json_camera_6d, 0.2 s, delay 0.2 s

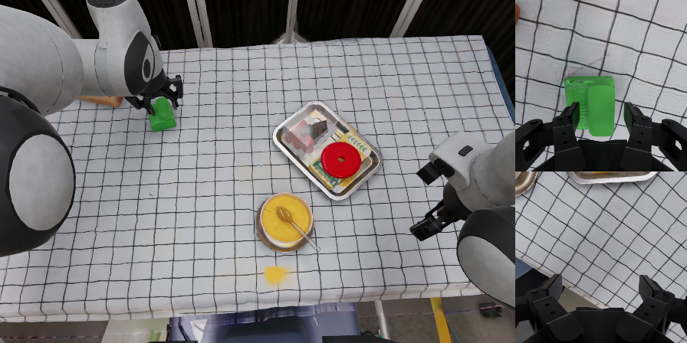R 327 85 617, 1 38 92, 80 -56 22, 85. L -243 -167 845, 1 38 93, 95 -28 11, 49. Camera 779, 0 -38 -93
{"right": {"position": [0.327, 0.085, 0.617], "rotation": [-0.599, -0.739, 0.308, 0.801, -0.555, 0.224], "gripper": 0.085}, "left": {"position": [-0.243, -0.167, 0.845], "rotation": [-0.302, -0.883, 0.361, 0.953, -0.282, 0.108], "gripper": 0.049}}

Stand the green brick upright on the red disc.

{"right": {"position": [0.327, 0.085, 0.617], "rotation": [-0.599, -0.739, 0.308, 0.801, -0.555, 0.224], "gripper": 0.085}, "left": {"position": [-0.244, -0.169, 0.847], "rotation": [-0.302, -0.884, 0.358, 0.953, -0.280, 0.112], "gripper": 0.050}}
